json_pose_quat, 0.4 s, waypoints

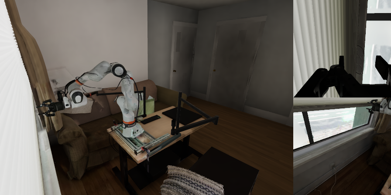R 666 -174 700, 100 -1 0, 0 0 -100, 56. Camera 614 1090 1161, -57 -75 -35, -79 61 0
{"arm": {"position": [0.666, -0.174, 0.700], "rotation": [0.499, -0.498, 0.503, -0.500], "gripper": 0.056}}

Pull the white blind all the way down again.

{"arm": {"position": [0.669, -0.176, 0.699], "rotation": [0.493, -0.500, 0.503, -0.504]}}
